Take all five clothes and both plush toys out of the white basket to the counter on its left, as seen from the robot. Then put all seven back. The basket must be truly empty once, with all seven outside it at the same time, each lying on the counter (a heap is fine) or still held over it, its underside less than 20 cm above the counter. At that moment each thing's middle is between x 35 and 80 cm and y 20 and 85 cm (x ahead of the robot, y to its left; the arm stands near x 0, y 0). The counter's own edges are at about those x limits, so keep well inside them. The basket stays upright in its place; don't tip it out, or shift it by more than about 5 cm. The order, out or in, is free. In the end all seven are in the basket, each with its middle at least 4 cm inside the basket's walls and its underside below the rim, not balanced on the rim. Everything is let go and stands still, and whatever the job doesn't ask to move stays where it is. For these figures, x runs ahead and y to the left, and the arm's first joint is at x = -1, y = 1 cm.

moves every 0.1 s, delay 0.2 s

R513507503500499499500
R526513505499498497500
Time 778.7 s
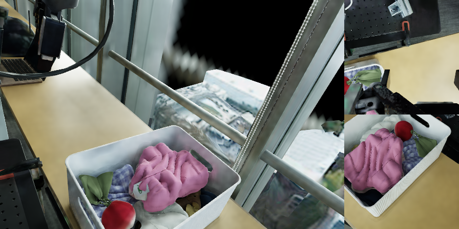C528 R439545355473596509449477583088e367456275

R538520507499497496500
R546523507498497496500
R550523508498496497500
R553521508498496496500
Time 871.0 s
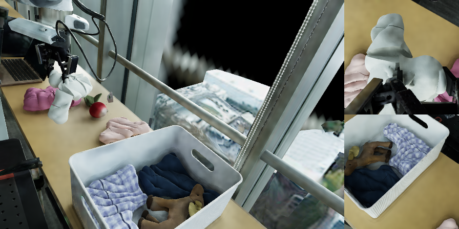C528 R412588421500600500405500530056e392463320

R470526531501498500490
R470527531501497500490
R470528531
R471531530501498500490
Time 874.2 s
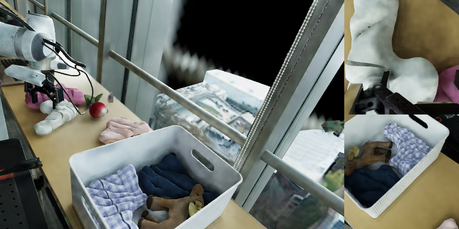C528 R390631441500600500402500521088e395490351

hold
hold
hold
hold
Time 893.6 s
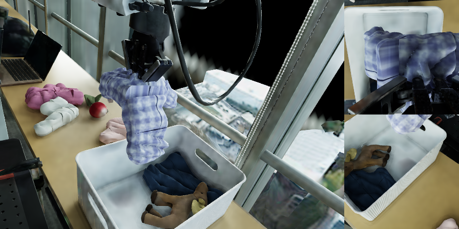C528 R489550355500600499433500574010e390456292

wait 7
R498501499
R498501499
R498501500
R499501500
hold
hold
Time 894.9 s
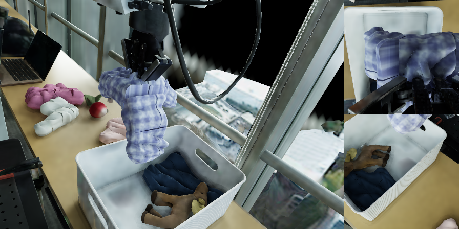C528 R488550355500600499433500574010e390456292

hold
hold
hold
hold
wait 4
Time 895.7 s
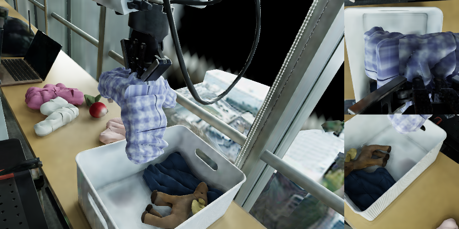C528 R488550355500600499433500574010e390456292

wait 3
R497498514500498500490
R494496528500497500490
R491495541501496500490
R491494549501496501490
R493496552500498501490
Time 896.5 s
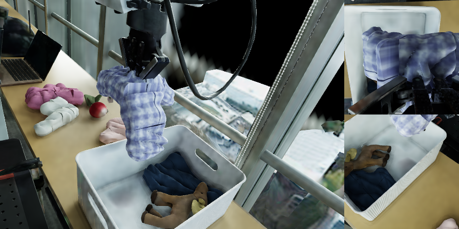C528 R486549359501600500430501571010e390456293

R494498553500499502490
R494500553500499502490
R494501553500499503490
R494501553500499503490
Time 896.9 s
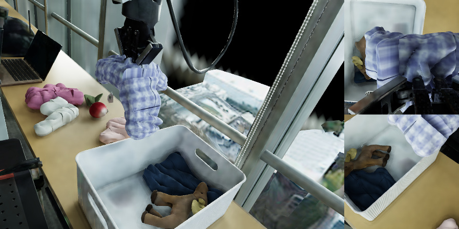C528 R482548373502600500426501567010e391456296

R494501553500499503490
R494501554500499503490
R494502554499499503490
R494502554499499503490
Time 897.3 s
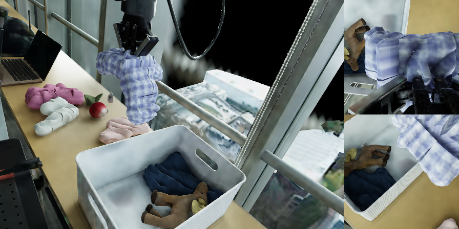C528 R478548387502600501423501564010e394458302

R494502554499499503490
R495503554499499503490
R495503554499499502490
R495506554499499502490
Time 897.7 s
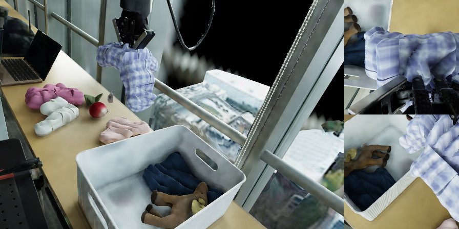C528 R474548401501600501420500560010e398460308

R495509553498499502490
R496516551498499502490
R498521548498499501490
R499530544497499501490
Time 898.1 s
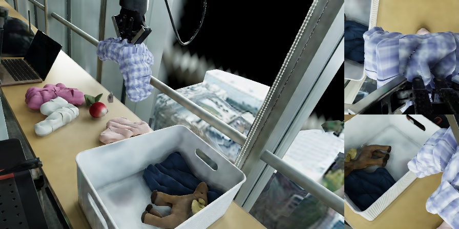C528 R469549415500600502418498557010e402464315

R500535540497499500490
R501540537
R502543535499500499490
R504545534
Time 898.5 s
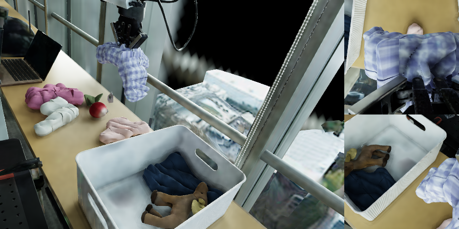C528 R466558424498600500416498554010e405469323

R504546532
R504547530500501499490
R503547529
R504549527
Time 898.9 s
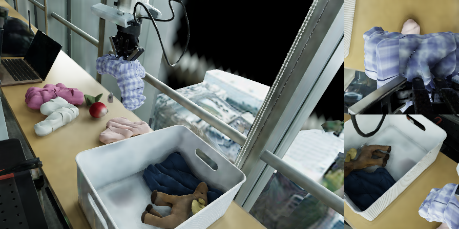C528 R464570431498600500415498552010e409474329

R504550525500501498490
R504551521
R505552518
R505552515
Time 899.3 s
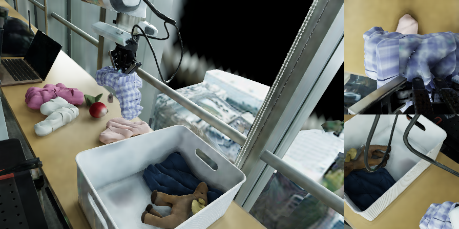C528 R463584436498600500414498551010e411480335

R506552512
R506552510
R506550509
R506539508500502498490
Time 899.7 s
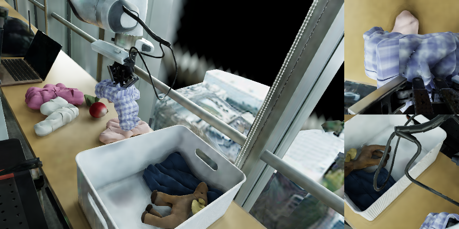C528 R463598438497600500414498551010e414486339

R506534507500502498490
R506529506500502497490
R507526506500502497490
R507524506500502497490
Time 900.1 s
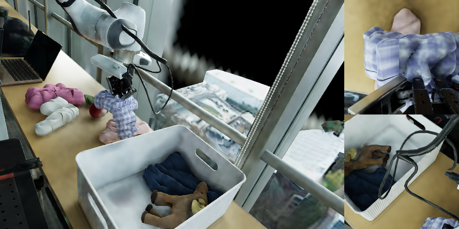C528 R463608438497600500414497551010e416490342

R506522505499502497490
R506517505499502497490
R506516506499502497490
R507515506500502497490
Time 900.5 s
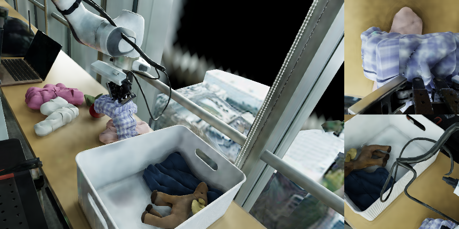C528 R463613438497600500414497551010e417492343

R507516506500502497490
R507518506500503497490
R507517505499502497490
R507515505499502497540
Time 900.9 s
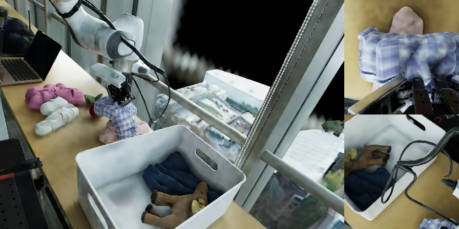C528 R463615438497600501414497551010e417493343

R507512506499502497540
R507509506500502497540
R507509506500502497540
R506509505499503498540
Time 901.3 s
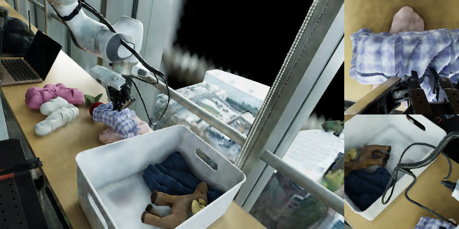C528 R463616438497600501414497550030e417494344

R506510504499503498540
R505509504499502498540
R503507503499501499530
R502504502500501499521
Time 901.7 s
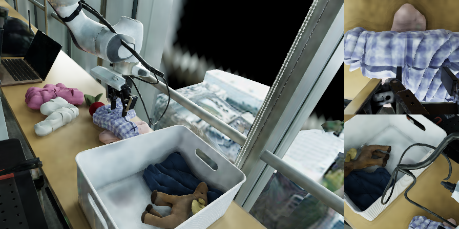C528 R464617439498600500415499552067e417495345

R501501501500500500512
hold
R500498499
hold
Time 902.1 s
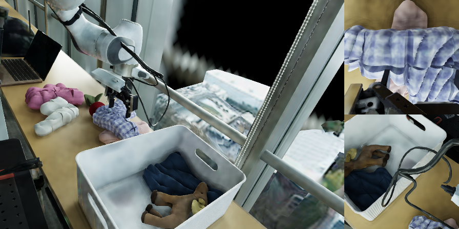C528 R464619440499600500415499553088e417497346

R499499498
R499499498
R499499498
R499499498
R499499498
R499499498
R499499498
R499499498
R499499498
R499499498
R499499498
R499499498
R499499498
hold
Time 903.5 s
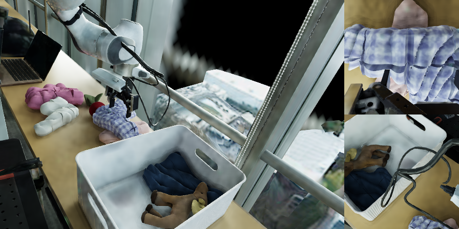C528 R465618440499600500415499552088e417497346

hold
hold
hold
hold
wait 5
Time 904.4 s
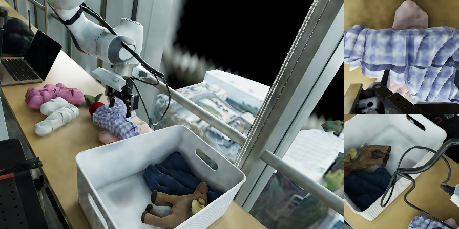C528 R464618440499600500415499552088e417496345

R502478495500502500500
R504455491500503500500
R509439481500507500500
R512433471501510500500
R513446464501513500471
R513461460500514501471
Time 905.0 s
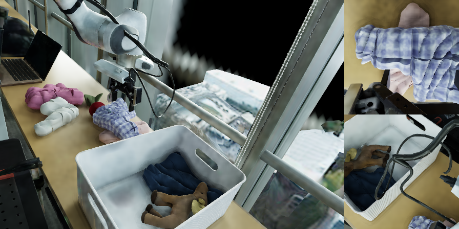C528 R468604436500600500416500555088e416490341

R513478459500515501475
R514488459500516501485
R515495459501517501494
R517497460501517500500
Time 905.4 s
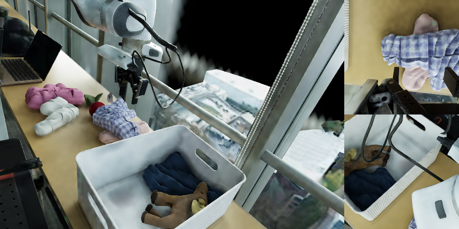C528 R474594424500600499423500564059e414480333

R519498461502517500500
R520499463502517499500
R520500464503517499500
R521500465503517498500
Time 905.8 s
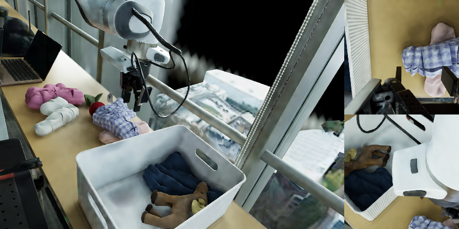C528 R480593411498600497433501574058e414476327

R521500465503517498500
R522499465503517498500
R522499466504518498500
R522499466504518498500
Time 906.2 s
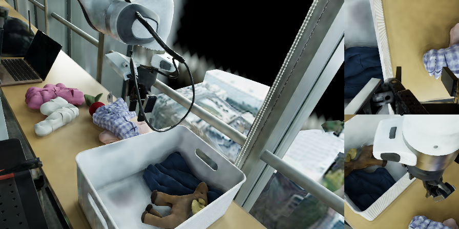C528 R486593398498600497444502583058e414473323

R523499466503518498500
R523500466503517498500
R524500466503517498500
R524500466503517498500
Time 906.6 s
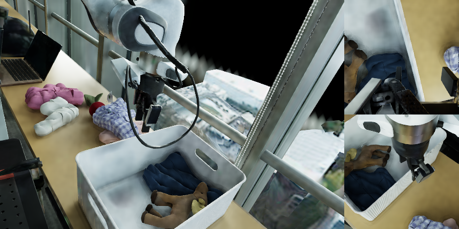C528 R494593385498600497458502591058e415471318

R524499466503517498500
R525499467503517498500
R525499467503517497500
R526499467503517497500
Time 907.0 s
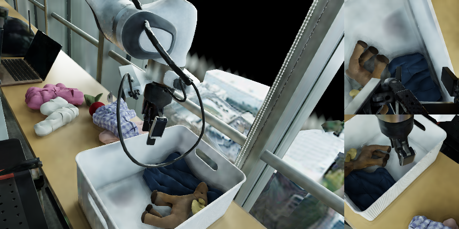C528 R499593374497600497469502595058e416470315

R526500466503518497500
R526500466503518497500
R526501466502517497500
R527501466502517497500
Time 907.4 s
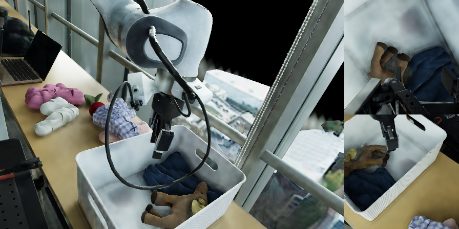C528 R506593362497600498484502599058e417469312

R527505467502517497500
R527509468502517497500
R522509480502513497500
R520517486502511497500
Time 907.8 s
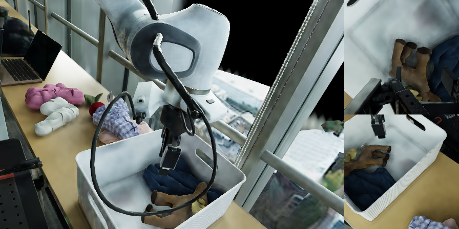C528 R512594350497600498497502600058e419470310

R518523492502509497500
R518527494502508497500
R517522496501507497500
R516521498501506497500
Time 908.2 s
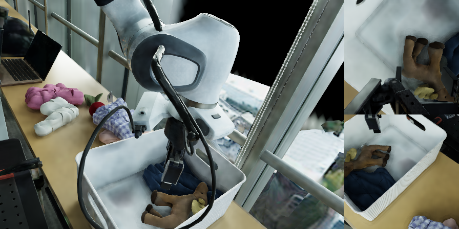C528 R514598344497600499504501600058e420470309

R516518501501505497500
R515517502502505497500
R515516502501504497500
R515515502501504497500
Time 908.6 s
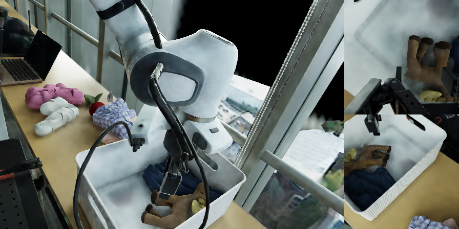C528 R515602343496600499506501600058e423472310

R515515502501504496500
R516514503502504496500
R515514502502504497500
R514511502501504497500
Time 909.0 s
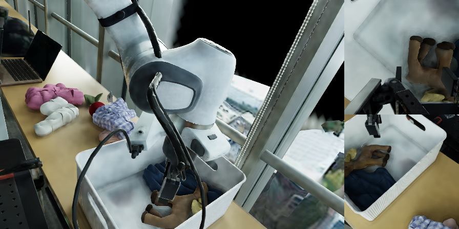C528 R515606343497600499507501600058e424474311

R514508503501503497500
R514506504501503497500
R515505504501503496500
R515505504501503496500
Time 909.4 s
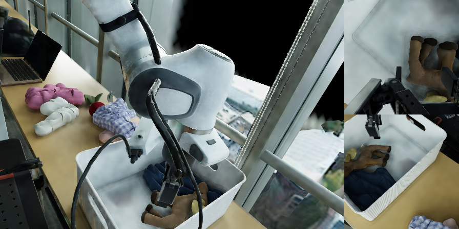C528 R515607342496600499508502600058e425474311

R514505504501503497500
R512505504501503498500
R510503503
R508501502
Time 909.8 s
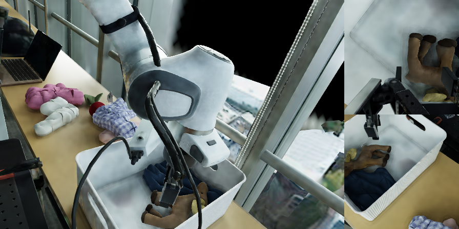C528 R517608343498600500509500600058e426475311

R504500501
hold
hold
R498499501
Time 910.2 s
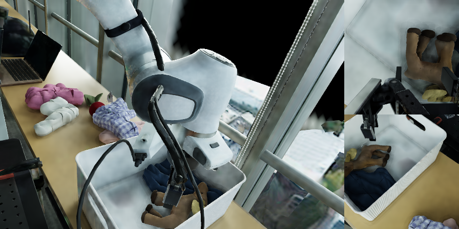C528 R519609343499600500511500599058e427476312

R498499501
R498499500
hold
hold
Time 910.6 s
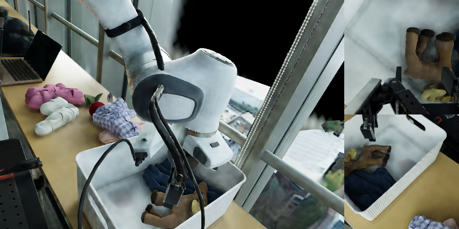C528 R519609344499600500511500599058e427476313

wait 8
R499511500500499500500
R499523501500498500500
R500535501500497500500
R502543502500495499500
R504547503501495498500
R505544504501496498500
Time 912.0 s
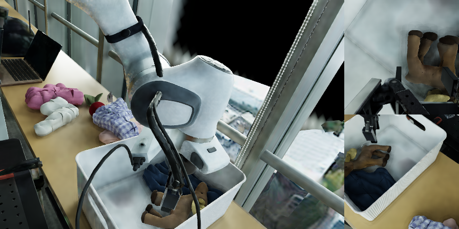C528 R518615343498600499510501599058e429479314

R506533504501497498500
R508527504502497498500
R509523504502498498500
R510521505502498498500
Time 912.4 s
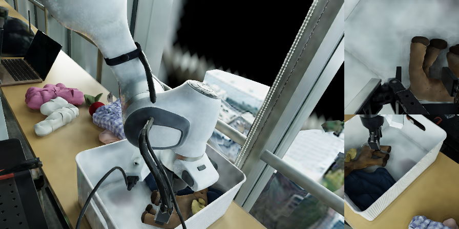C528 R517626343498600498508502600058e432484317

R509520504502498499500
R509518505502498499500
R510516504502498498500
R510515504503498498500
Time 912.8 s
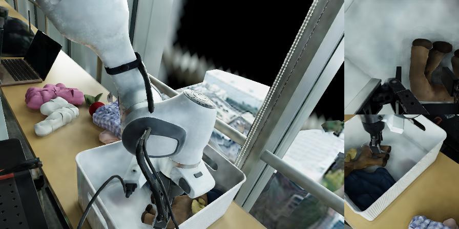C528 R517630343498600498509502600058e434486318

R509515504503498498500
R509512504503498499500
R509510504502498499500
R509509504502498499500
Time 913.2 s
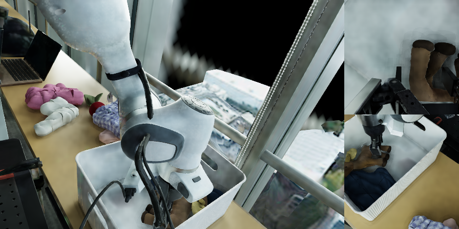C528 R517633343499600498509502600058e435488318

R508509504502498499500
R508508504502498499500
R507507504502498499460
R507506503502498498460
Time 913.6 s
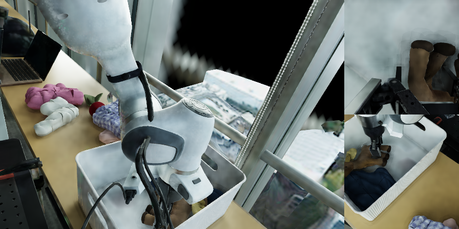C528 R517634343498600498508502600058e436489319

R507505503502498498460
R507505503502498499460
R506505503502498499461
R505504502502499499461
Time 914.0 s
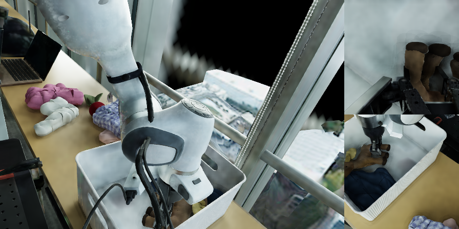C528 R518634343499600499508502600039e436489318

R504504502501499499461
R502503502
R501503502
R501503501
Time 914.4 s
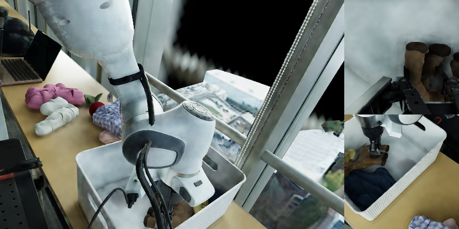C528 R519635343500600500507500600039e437490318

R501502501
R500502501
R500502501
R500502501
R500502501
R500502501
R500502501
R500502501
R500502501
R500481501
R500461501
R499440500
R497423499
R494413497
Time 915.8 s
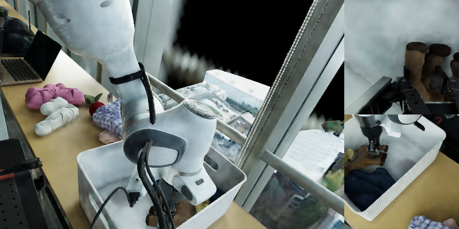C528 R521631345501600501506499600039e436487317

R490411494
R483414492497499502490
R478418492496499503490
R468429496496497503490
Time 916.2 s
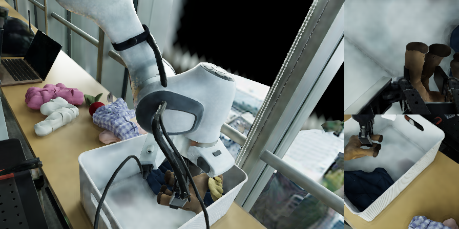C528 R524608347502600504505496600039e429478313

R460438500496496502490
R463459498496497502490
R468475494495499502490
R475487489495501502490
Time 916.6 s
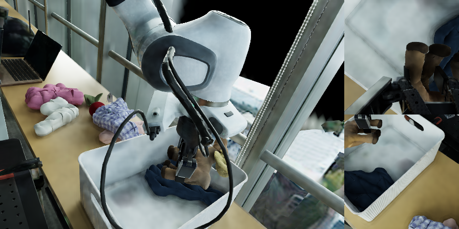C528 R520591350502600504500496600039e421471309

R480493486495502502490
R483493486496502502490
R484492487496502502490
R486491490497502501490
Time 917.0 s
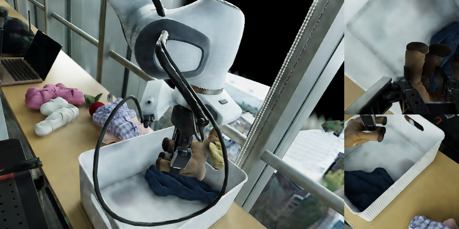C528 R517590349501600503499497600039e418468308

R489492494
R493495498
R497498499
hold
